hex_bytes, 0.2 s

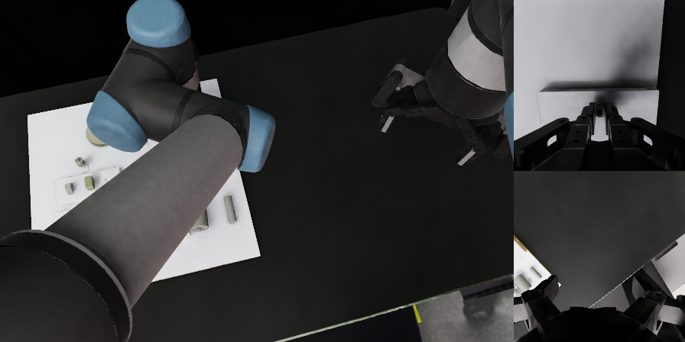R 198 453 245, -1 100 1, 89 2 -45, 85. L -124 715 403, 0 100 1, 97 0 23, 11. Camera 760, 0 91 41, 100 0 0

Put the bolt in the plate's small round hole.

8008008008008008000017FC7FC7AF800800800FFB
